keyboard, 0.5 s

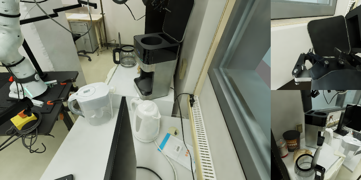R 203 127 794, 87 48 12, -49 86 15, 87. Camera 645, 0 66 75, 100 0 0

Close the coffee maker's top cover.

> a56 f7 s20
